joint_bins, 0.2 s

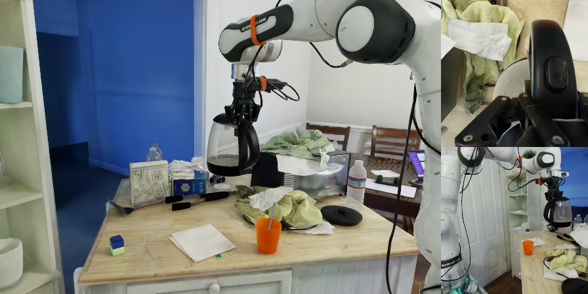R joints -21 16 -6 -84 2 102 -9, 587 -294 326, 2 -2 -100, 32 95 -1, 40. Camera 85 557 493, 56 -80 -22, -82 -57 2

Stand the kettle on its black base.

125 120 126 118 128 129 117 0
